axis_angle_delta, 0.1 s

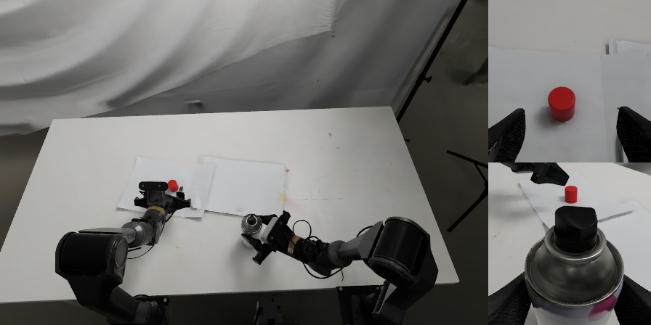R 222 14 105, 54 74 -40, 81 -59 0, 61. L 362 273 87, 82 -6 -57, -7 -100 1, 71. Camera -84 44 943, 54 -1 -84, -4 -100 -1

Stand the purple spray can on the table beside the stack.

right position: -0.2 -0.1 -0.8; rotation: 0.01 -0.26 0.96 0.4; gripper: 2.0
left position: -0.6 1.1 -1.2; rotation: 0.10 0.78 0.61 2.5; gripper: 7.0
